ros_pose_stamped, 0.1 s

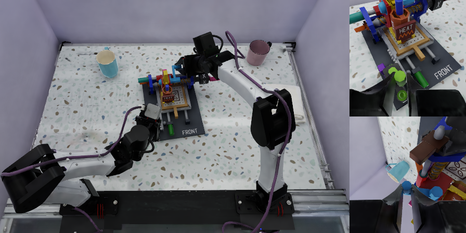R 479 -11 167, 57 36 -74, -76 -12 -64, 15. L 276 73 113, 91 -34 -26, -35 -94 0, 18. Camera -168 10 949, 48 0 -88, -1 -100 0
right_pose: {position: {x: 0.4787, y: -0.0109, z: 0.1674}, orientation: {x: -0.738, y: 0.569, z: -0.123, w: 0.341}}
right_gripper: {position: 0.0148}
left_pose: {position: {x: 0.2764, y: 0.0732, z: 0.1131}, orientation: {x: 0.780, y: -0.140, z: 0.600, w: 0.109}}
left_gripper: {position: 0.0180}

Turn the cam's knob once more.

right_pose: {position: {x: 0.4786, y: -0.0109, z: 0.1674}, orientation: {x: -0.738, y: 0.569, z: -0.122, w: 0.341}}
right_gripper: {position: 0.0029}
left_pose: {position: {x: 0.2764, y: 0.0733, z: 0.1132}, orientation: {x: 0.779, y: -0.140, z: 0.601, w: 0.109}}
left_gripper: {position: 0.0000}
